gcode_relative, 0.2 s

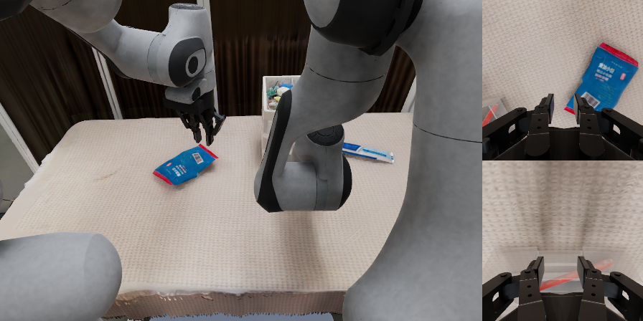R 473 -161 55, 50 0 -87, 0 100 0, 40. L 505 105 175, 2 2 -100, 36 93 3, 26. Camera -153 -36 675, 75 5 -66, 4 -100 -3

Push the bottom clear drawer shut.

T1 G91 G1 X23.1 Y0.1 Z0.0 A-0.2 B-1.3 C0.1 S40.4
T2 G91 G1 X0.2 Y0.5 Z0.0 A0.0 B0.1 C0.2 S25.7
